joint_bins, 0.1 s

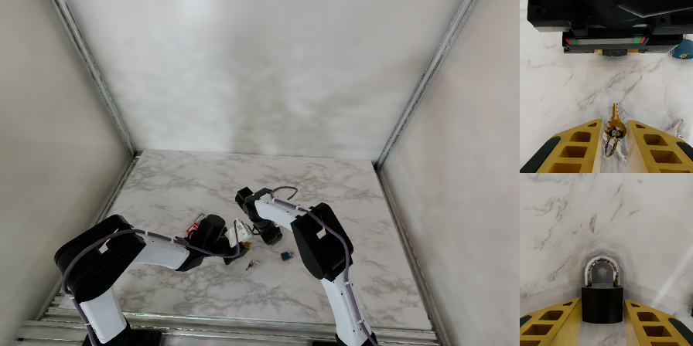R joints 40 128 94 -59 19 97, 353 -91 17, 17 -29 -94, -85 -52 1, 32. L joints -38 104 39 27 15 14, 299 -1 38, 41 -68 -61, -86 -51 -1, 16. Camera -86 -49 825, 67 2 -74, 5 -100 2

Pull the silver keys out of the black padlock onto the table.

128 128 128 128 128 128 0 128 127 128 128 127 127 37
